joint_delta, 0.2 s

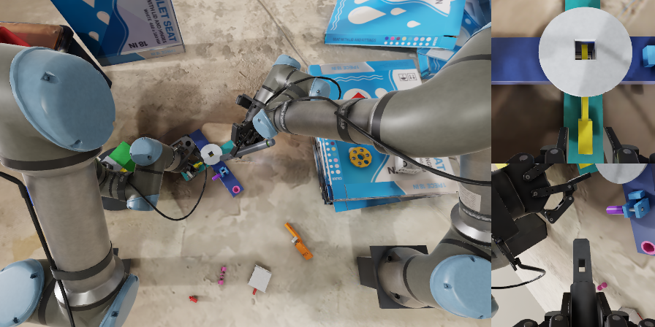R joints -47 -133 -97 -61 148 7, 367 23 206, -70 50 -51, 6 -67 -74, 24. L joints -100 -133 -142 17 80 43, 375 194 50, 18 -24 -95, -81 -59 0, 35. Camera 75 7 945, 33 -1 -94, -1 -100 1

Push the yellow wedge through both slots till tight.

R500500500500500500476 L499493503505500499501
